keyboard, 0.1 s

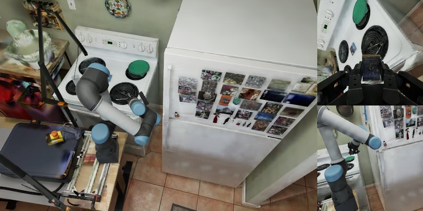R -184 1230 929, -26 64 72, 46 74 -49, 31. Camera 1481, 0 81 58, 100 0 0

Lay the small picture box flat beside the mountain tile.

> a15 f6 w5 k2 q2 l3 x11
